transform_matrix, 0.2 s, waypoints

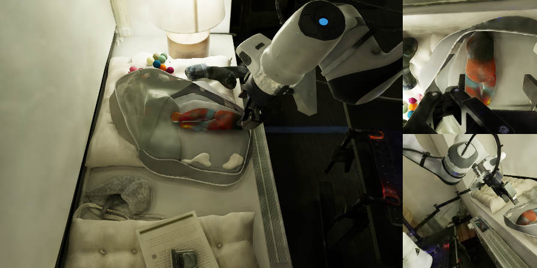R 551 -22 177, 28 -27 -92, -4 95 -29, 72. Camera 582 513 744, 8 -62 -78, -99 -13 0
matrix: -0.960 -0.041 0.277 0.551 -0.120 0.955 -0.272 -0.022 -0.253 -0.294 -0.922 0.177; gripper: 0.072

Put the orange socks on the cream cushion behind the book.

matrix: -0.960 -0.049 0.275 0.564 -0.128 0.953 -0.275 -0.032 -0.249 -0.299 -0.921 0.156
